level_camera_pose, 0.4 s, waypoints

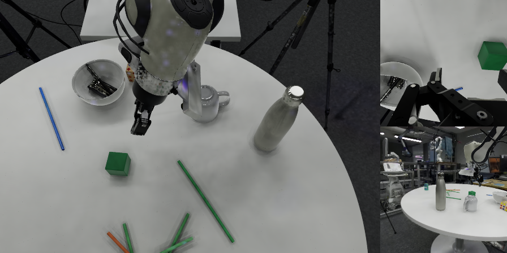R -128 553 316, -39 92 -2, 0 -2 -100, 80. Camera 688, 1 88 47, 100 -1 0
R468638329461592498500498400080

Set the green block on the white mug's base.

R453642308500600500491500400080
